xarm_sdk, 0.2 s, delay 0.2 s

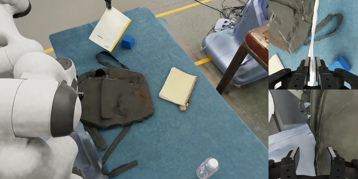R 142 111 97, -10 15 -98, 94 -32 -15, 42. L 511 446 293, -15 -52 -84, 2 85 -53, 8. Camera 172 -516 1048, 25 48 -84, 89 -45 0
right.set_servo_cartesian([142.4, 110.6, 96.8, -171.5, -6.1, 70.4])
right.set_gripper_position(423)
left.set_servo_cartesian([511.0, 446.4, 293.2, -147.7, -6.7, 174.6])
left.set_gripper_position(77)

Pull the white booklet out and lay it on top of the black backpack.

right.set_servo_cartesian([132.3, 132.0, 79.3, -165.7, -7.3, 71.1])
right.set_gripper_position(36)
left.set_servo_cartesian([511.0, 446.3, 293.0, -147.7, -6.7, 174.6])
left.set_gripper_position(0)
